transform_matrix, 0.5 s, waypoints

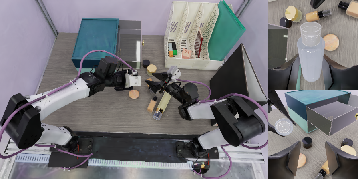R 304 -68 169, 59 80 13, 80 -59 0, 52. L 292 42 147, 38 -71 -60, -89 -9 -45, 40. Camera -128 7 834, 48 1 -88, 4 -100 1
right matrix: -0.074 0.805 0.589 0.304 -0.102 -0.594 0.798 -0.068 0.992 -0.001 0.125 0.169; gripper: 0.052
left matrix: -0.261 -0.889 0.376 0.292 -0.700 -0.094 -0.708 0.042 0.665 -0.448 -0.598 0.147; gripper: 0.040

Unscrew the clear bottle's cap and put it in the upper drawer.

right matrix: -0.018 0.785 0.619 0.285 -0.247 -0.603 0.759 -0.057 0.969 -0.139 0.204 0.189; gripper: 0.053
left matrix: -0.269 -0.836 0.479 0.318 -0.593 -0.248 -0.766 0.043 0.759 -0.490 -0.429 0.181; gripper: 0.000
